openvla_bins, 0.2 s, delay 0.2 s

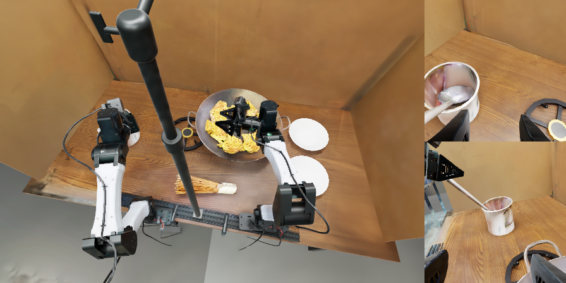R 34 -90 794, -96 -20 22, 29 -70 65, 62. L -333 -96 777, -24 -53 81, 95 -30 9, 34. Camera 984, 0 -51 -86

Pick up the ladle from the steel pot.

106 126 121 140 123 116 160 122 136 121 135 126 123 150
